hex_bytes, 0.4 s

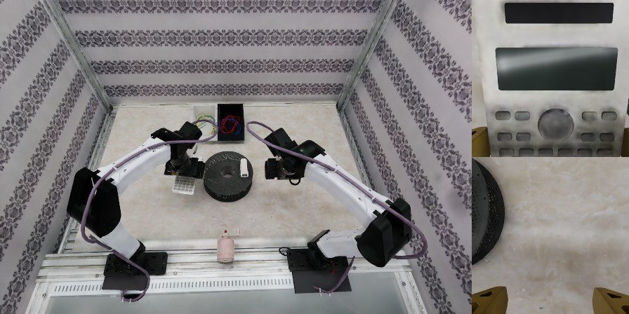R 159 742 448, -1 92 40, 100 -1 4, 51. L -165 790 467, 3 98 17, 99 0 -12, 77. Camera 916, 1 82 57, 100 -1 0

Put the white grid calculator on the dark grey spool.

7F48028058047F57F86FE909A3384281E8157649F9
